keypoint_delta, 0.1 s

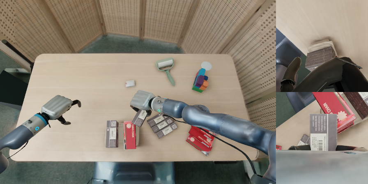R 21 703 163, 1 89 -46, -85 25 46, 44, tips -18 95 118, -37 131 137, -41 83 88, -49 72 69, -62 80 53. L -300 686 154, 43 88 -20, 41 1 91, 76, tips 17 77 131, 31 139 140, 31 77 82, 45 70 68, 61 81 61. Camera 897, 0 93 36, 100 0 0

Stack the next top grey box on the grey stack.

R444484462496513527514496495t500500500r500500500 L500500500502500506497500495t500500500i500500500
